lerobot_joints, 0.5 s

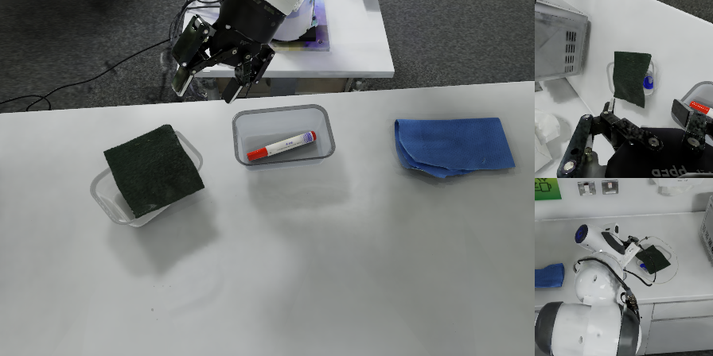R joints 18 -17 -25 -142 -64 138 5, 514 -153 163, 36 -56 -74, -40 63 -67, 87. Camera 845 -60 552, -46 0 -89, 0 100 0
{"j1.pos": 17.7, "j2.pos": -17.2, "j3.pos": -24.9, "j4.pos": -142.2, "j5.pos": -63.5, "j6.pos": 138.4, "j7.pos": 5.2, "grip.pos": 100}

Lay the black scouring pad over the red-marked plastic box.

{"j1.pos": 17.9, "j2.pos": -16.6, "j3.pos": -25.3, "j4.pos": -141.7, "j5.pos": -63.4, "j6.pos": 138.4, "j7.pos": 5.1, "grip.pos": 100}
